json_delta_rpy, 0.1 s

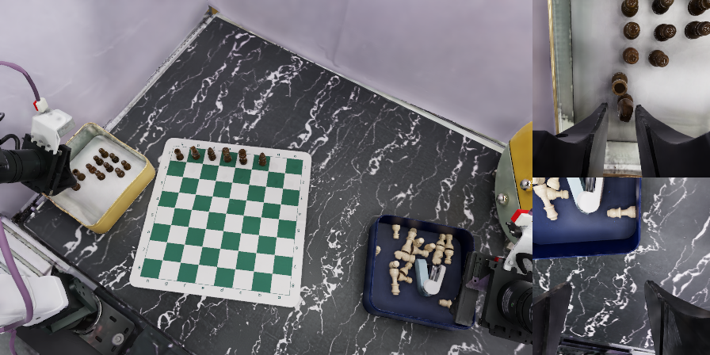R 355 -253 157, 31 10 -95, 31 -95 0, 69. L 184 519 49, 56 2 -83, 5 -100 2, 26. Camera 143 -8 768, 33 22 -92, 54 -84 -1

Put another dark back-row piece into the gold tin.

{"left": {"position": {"x": 5.5, "y": 0.9, "z": 17.6}, "rotation": {"roll": -0.1, "pitch": 0.6, "yaw": 2.5}}}
